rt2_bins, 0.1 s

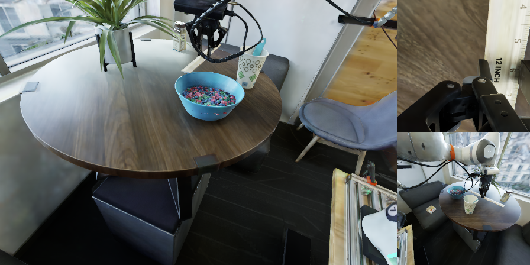R 735 -85 66, 1 -14 -99, 99 17 -1, 30. Camera 419 516 303, 33 -67 -67, -85 -52 10

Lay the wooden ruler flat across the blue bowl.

0 123 135 135 129 128 129 255
